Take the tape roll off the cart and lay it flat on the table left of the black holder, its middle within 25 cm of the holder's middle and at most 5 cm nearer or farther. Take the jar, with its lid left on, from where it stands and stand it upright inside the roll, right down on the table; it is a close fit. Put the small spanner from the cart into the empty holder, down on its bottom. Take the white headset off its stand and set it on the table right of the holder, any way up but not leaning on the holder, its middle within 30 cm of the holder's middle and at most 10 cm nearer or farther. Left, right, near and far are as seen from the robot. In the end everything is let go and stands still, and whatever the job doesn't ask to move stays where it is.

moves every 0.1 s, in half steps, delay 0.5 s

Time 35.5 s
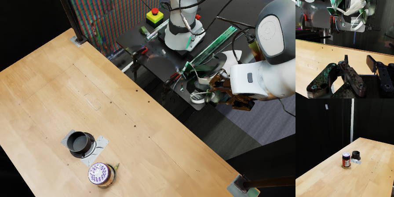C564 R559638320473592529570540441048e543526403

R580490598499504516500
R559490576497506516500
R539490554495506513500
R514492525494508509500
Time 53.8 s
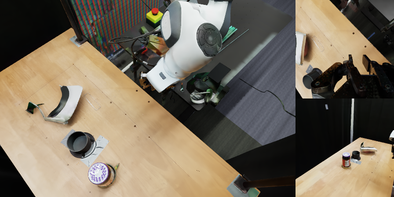C564 R506660335467593518594533504030e539524415

R605548525502490468500
R585540516501492474500
R555526502501494482500
R534516494500496488500
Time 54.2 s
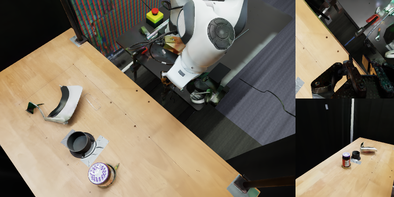C564 R528668343484597518598515510030e541524419

R523508488500498490500
R519506485499498492500
R517504487499498492500
R517504487499498492500
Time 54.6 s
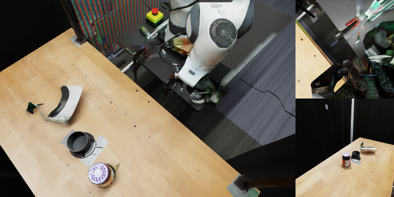C564 R540674348494598519599504513030e541524418

R514504488501498494500
R510504490
R506502491
R501500492
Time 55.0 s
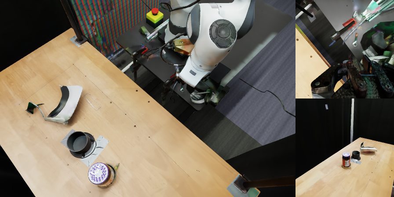C564 R541674348495598519599502514030e541524418

R501500496
hold
hold
hold
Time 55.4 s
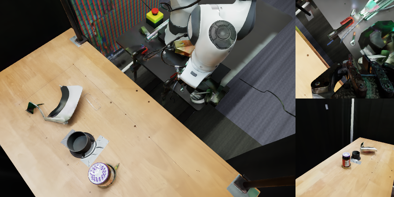C564 R543675347497598519599500515030e540524416

hold
R497512516502504500491
R497524528502508500491
R496552556506516501494
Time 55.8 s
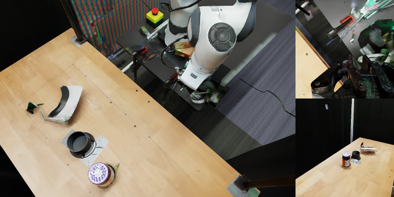C564 R543675347498598519599500515030e540524415

R494576578508524501500
R493592580508526501500
R492598574506526503500
R493594550504520503500
R493588527504514503500
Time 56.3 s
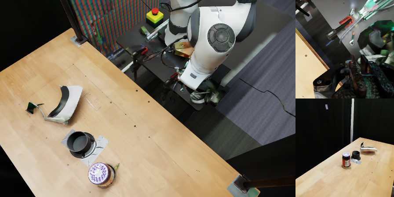C564 R543677349499598520599499513021e540525413

R494574513502508502500
R495562505
R498542500
R499524496
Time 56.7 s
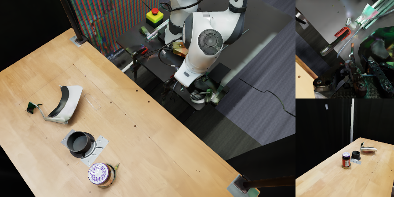C564 R543690360501597523600499503021e538526403

R501512496
R499504496
hold
hold
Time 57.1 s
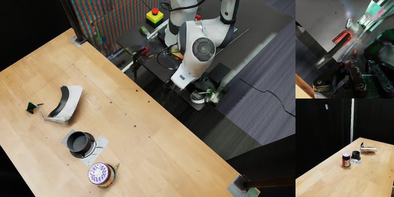C564 R542699362501597524600499501021e535530391

hold
hold
R498506502
R500512502
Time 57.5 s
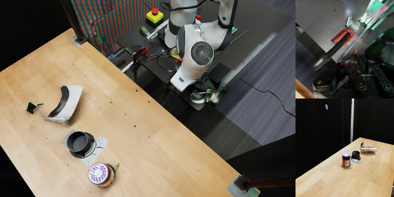C564 R542700361501597525600499500021e535532387

R500516502
R500516502
R502514500
R502512498
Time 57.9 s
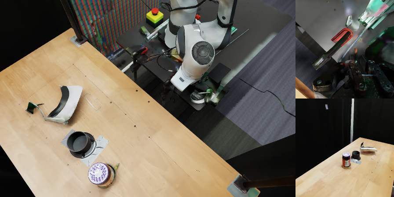C564 R542700361501597524600500499021e534532387

R505510497
R505510497
R505508497
R505508497
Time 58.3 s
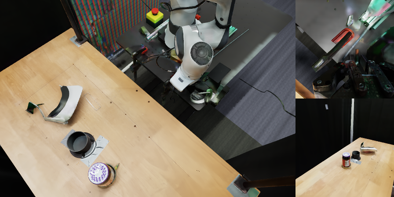C564 R541702362501597524600499499021e533533385

R505510497
R505512497
R505512497
R505512497
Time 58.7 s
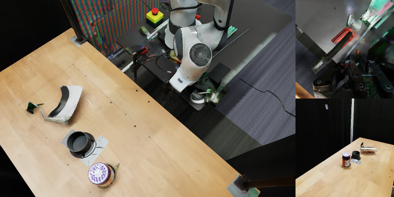C564 R541703361501597524600499499021e533534383

R505508497
R505504497
R505504497502500500479
R505504497502500500479
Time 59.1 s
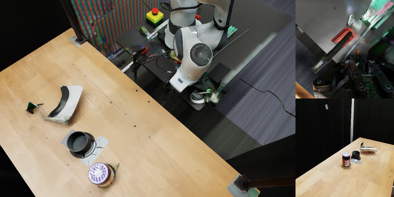C564 R541703361500597524600500499021e533534383

R504502499502500500482
R504498499502500500492
R504498499502500500493
R504498499502500500493
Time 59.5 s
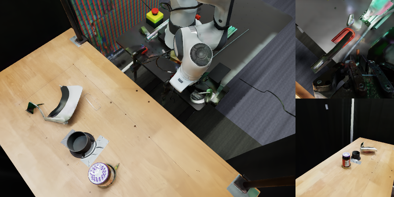C564 R541703361500597524600500499018e533534383

R506498499502500500493
R506498499
R506498501
R506498503
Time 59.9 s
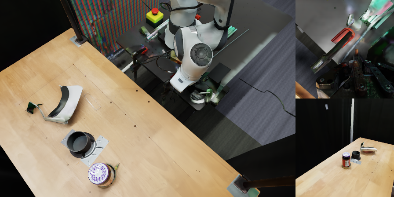C564 R541703361500597524600500499007e533534383

R504498503
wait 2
R500488500
R500476500
R498458500
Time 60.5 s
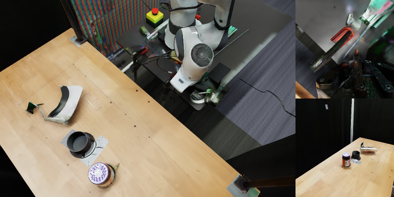C564 R542703361500597524600500500007e533534383

R494440499
R488416498496496499493
R484398501496494499493
R481406505494494499493
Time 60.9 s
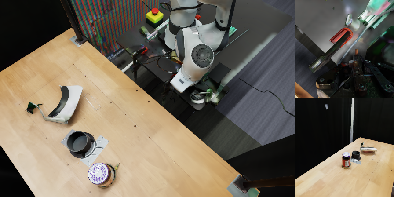C564 R542703361500597525600500498007e534533384

R478418508494494501493
R479446512494494501493
R483470513494494501493
R485486514496494499493
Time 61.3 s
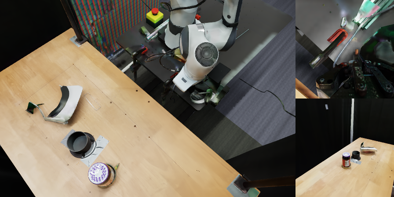C564 R545695360502596527600499497007e537529394

R490494512
R490496510
R491496506
R491496504
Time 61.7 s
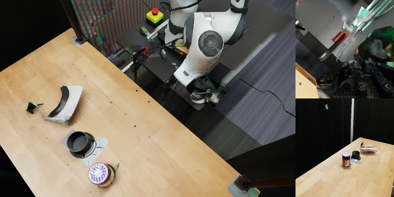C564 R543685360501597525600500497007e539525407

R491496502
R492498501
R494500499
R496500499
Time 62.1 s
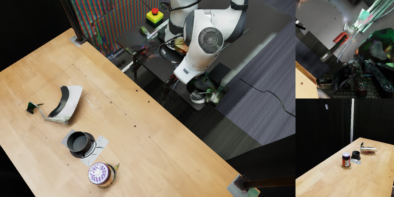C564 R543685361501597525600499499007e540525410

hold
hold
hold
hold
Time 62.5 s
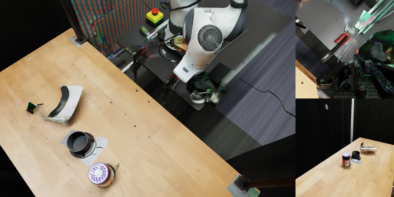C564 R542685361501597524600499500007e540525412

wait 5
R488494490500504500493
R475486481500508500493
R444466459498514502493
R419446440498520502493
R395432428499522504493
R382426421499522504493
R375430418499520504493
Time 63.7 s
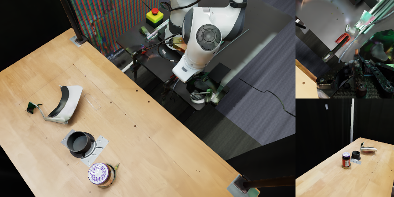C564 R541684361501597524600499498007e540525413

R373438418501520504493
R373448418503524505493
R371460415503528505493
R370474411505530505493
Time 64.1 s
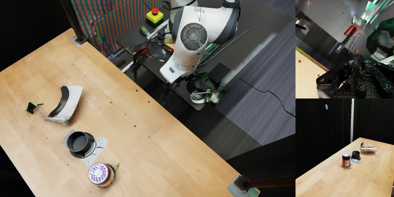C564 R531678353504598521599498487007e539524414

R368486409505530505493
R369494407508530503493
R369500405508532503493
R367502402508532503493
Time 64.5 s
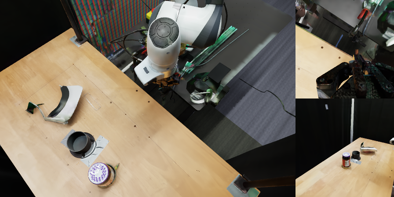C564 R510667339507598516596498472007e535525413

R368502400508532503493
R370502399508532503493
R373500397506532503493
R373500395506534503493
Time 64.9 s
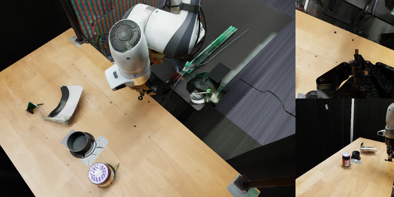C564 R491663327509599513591497459007e528527404

R375502394506534501493
R376502392504536499493
R376504390504536499493
R387526398504532499493
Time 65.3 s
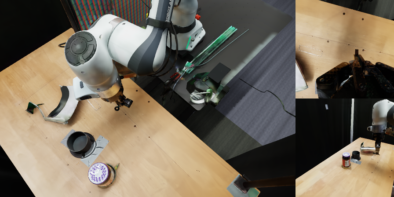C564 R470662314509599511584499446007e519532392

R399548406504526499493
R423584421504518499493
R443608435506512499493
R464606451506508499493
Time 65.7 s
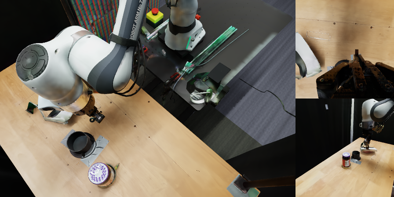C564 R451659302509599508575499434007e510540382

R479592460504508499493
R488574467502506500493
R493562470502506502493
R496558475500506502493
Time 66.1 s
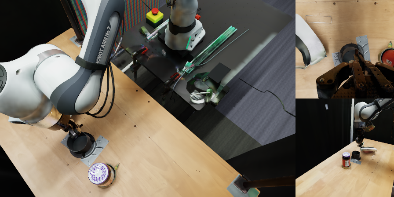C564 R437667293510599507570499428007e501551373

R500560476500506502493
R502558478500506502493
R502554480
R502548478
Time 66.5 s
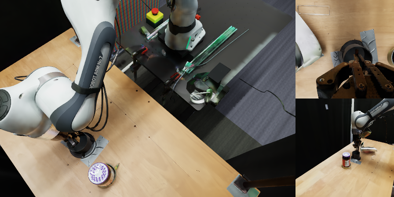C564 R435679291511599509569499428007e497560367

R504542478
R504530478
R504520478
R504514478
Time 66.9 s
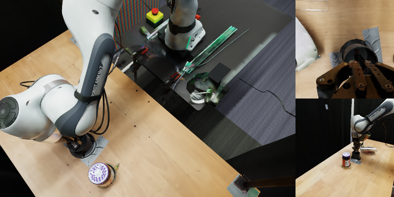C564 R434687290511599509569499428007e495564365

R504510478
R506510481
R506512481
R507512483
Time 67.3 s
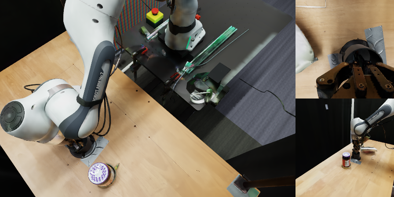C564 R434691290511599510569500428007e495566364

R505508487
R501504492
hold
hold
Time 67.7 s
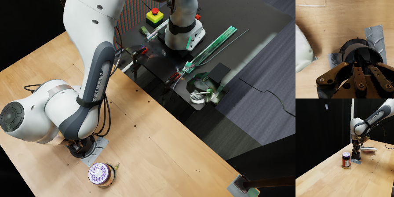C564 R434691290510599509568499427007e494567364

hold
hold
R501498504
R501498504
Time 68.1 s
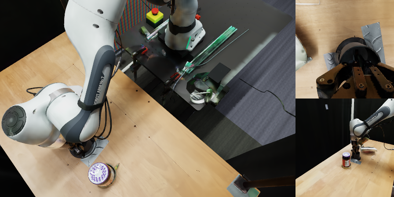C564 R435692288511599509567499426007e494568363

R501498504
R501498504
R501498504
R499500504
R499498504502500500514
R499498506502500500507
R499498506502500500506
R499498506
R501498504
R501498504
